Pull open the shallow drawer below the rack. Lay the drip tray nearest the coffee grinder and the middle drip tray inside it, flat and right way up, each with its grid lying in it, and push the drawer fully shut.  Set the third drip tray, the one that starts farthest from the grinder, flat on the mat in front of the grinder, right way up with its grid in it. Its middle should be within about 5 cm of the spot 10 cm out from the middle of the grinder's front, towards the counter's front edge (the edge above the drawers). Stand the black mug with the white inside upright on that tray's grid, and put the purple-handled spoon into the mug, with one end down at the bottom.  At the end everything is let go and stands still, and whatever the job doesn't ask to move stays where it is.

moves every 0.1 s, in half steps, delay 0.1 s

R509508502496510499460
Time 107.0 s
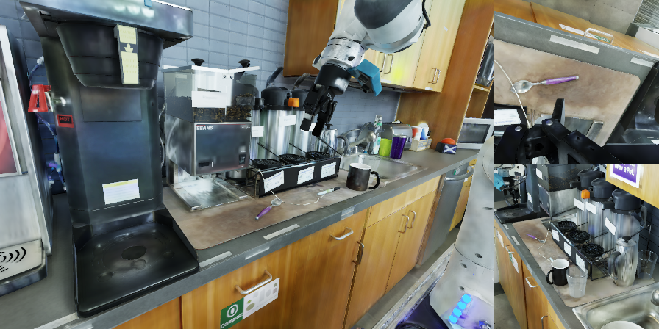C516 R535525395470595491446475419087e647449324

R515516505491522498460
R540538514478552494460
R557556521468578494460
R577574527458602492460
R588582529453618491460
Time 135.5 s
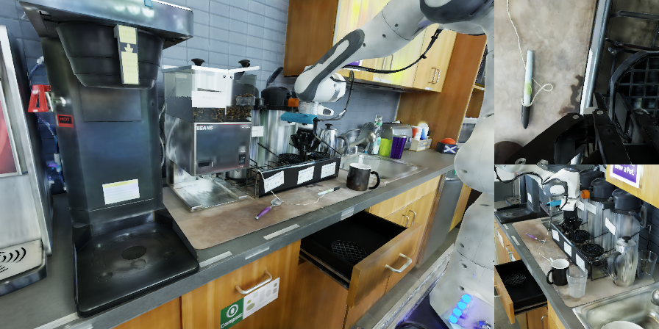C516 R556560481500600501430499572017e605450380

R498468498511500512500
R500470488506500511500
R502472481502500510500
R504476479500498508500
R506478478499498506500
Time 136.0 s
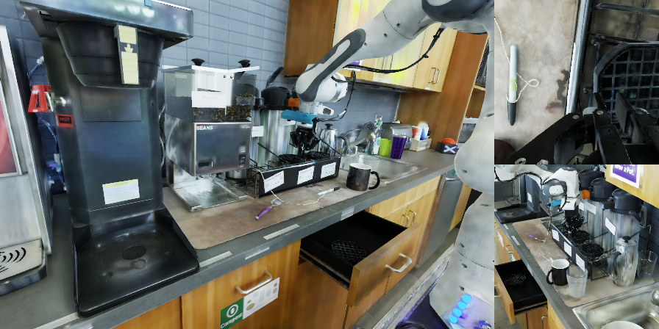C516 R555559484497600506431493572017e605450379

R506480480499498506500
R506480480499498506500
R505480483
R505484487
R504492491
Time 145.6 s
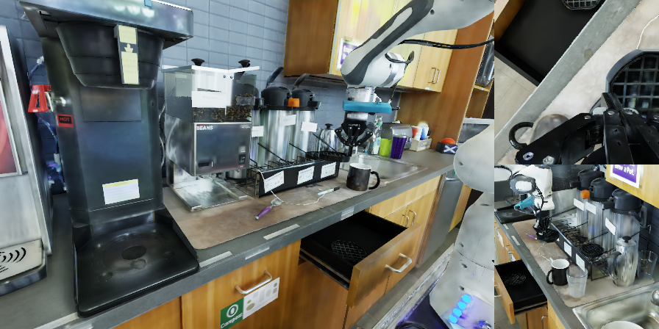C516 R593548451498600495402499519002e620442345

R675526358502420498499
R649552380504430497499
R622572399503440495499
R579606437505456495499
R547632472507470494499
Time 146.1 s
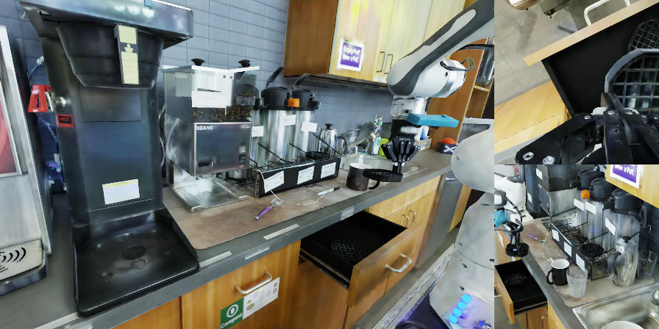C516 R621557429499600492402498478002e629444326

R522648498507480494499
R512656510505486495499
R510642520503490493499
R508626527503492493499
R503610532503492495499
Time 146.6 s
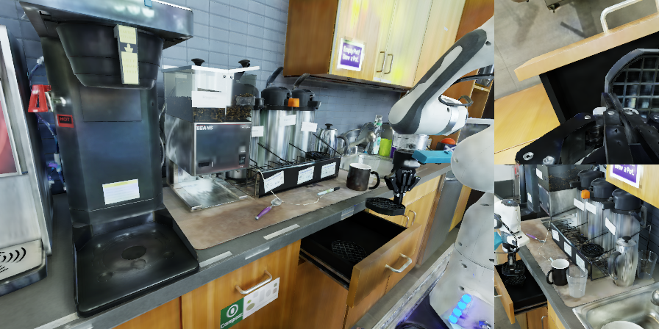C516 R624584427500600494405499470002e627442340

R497600535504494497499
R495598534506494499499
R495598538506494501499
R497600537506494501499
R499602537508494500499
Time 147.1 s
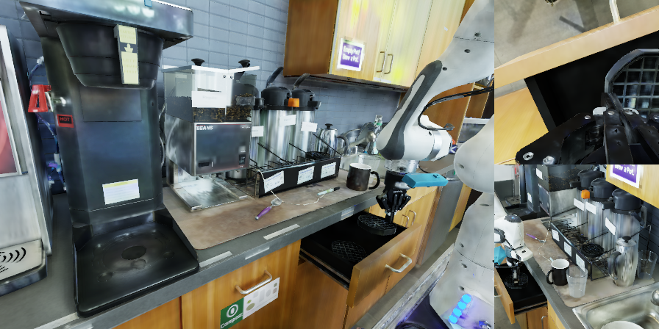C516 R621601430498600497404497471002e620444364

R503592534505492497499
R502580528505492495499
R505564525503492495499
R507552523504494497499
R508532521504494499499
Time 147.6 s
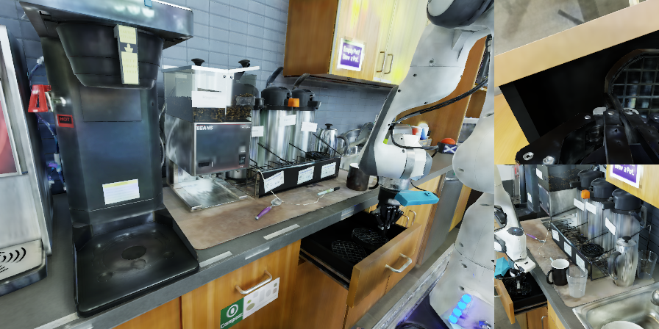C516 R620614432499600498405498470002e613450381

R508518519504496499499
R506508517506496499499
R503502516506496499499
R503502514506494499499
R502502512504494499499
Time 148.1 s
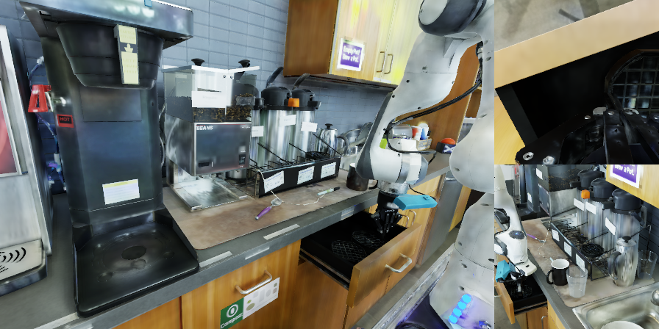C516 R621617433499600498405498469002e613452386

R504502509
R504502507
R501502506
hold
hold
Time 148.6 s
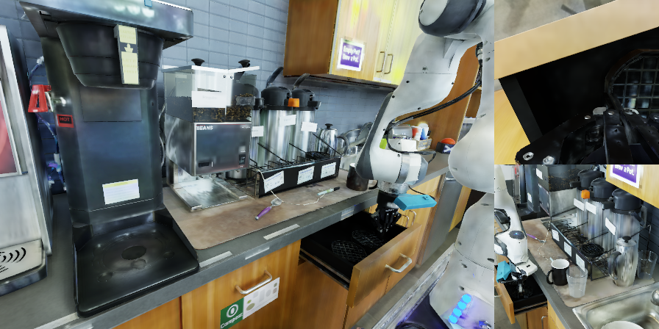C516 R621617434499600499406499467002e613452386

hold
hold
R500502500500500500516
R500502500500500500516
R500484498500500500515
R499468494498500500506
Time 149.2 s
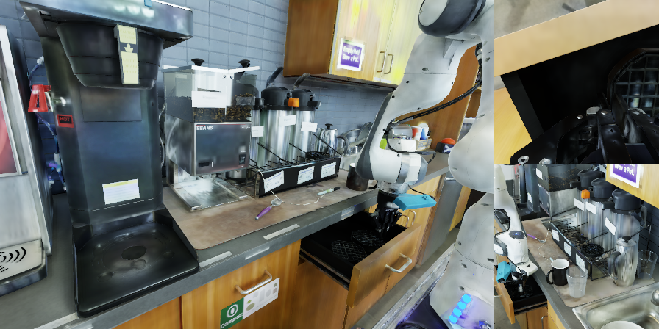C516 R622617435499600500406499467015e613452386

R500426490
R498386488
R497368474495502507500
R495364454492502512500
R515394415484498520500
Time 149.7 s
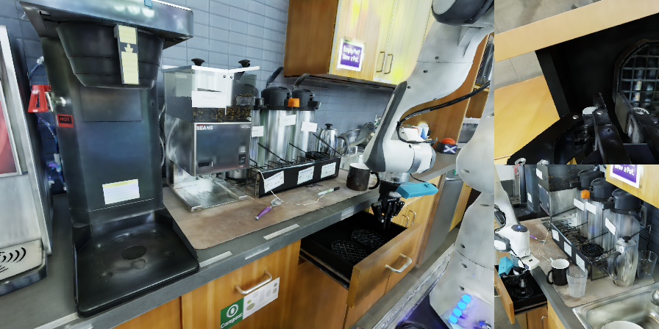C516 R625604438502600499406501465018e617447374

R534422389474492524500
R557448368467488527500
R570464361461482530500
R562478375467482529500
R552488395473484528500
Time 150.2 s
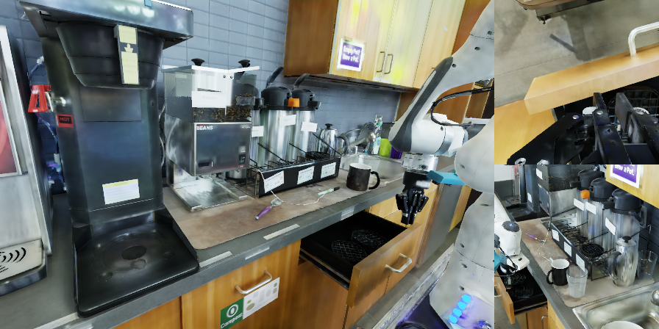C516 R635596421489598482409483463018e626443359

R527516431485488528500
R508540460496490529500
R492568481504494530500
R489590494508494529500
R494584501508494519500
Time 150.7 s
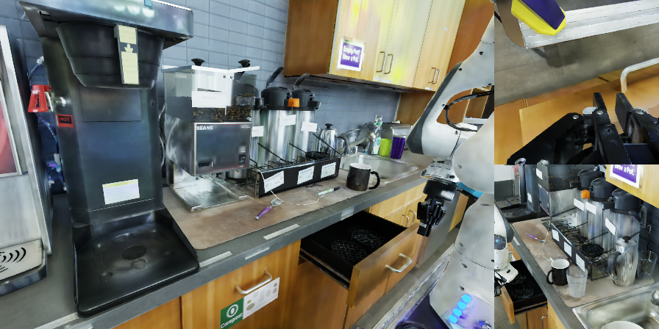C516 R638602412469593480417463458018e627445365

R500570502504494511500
R496544509501494504500
R488522519
R479506527
R474498532
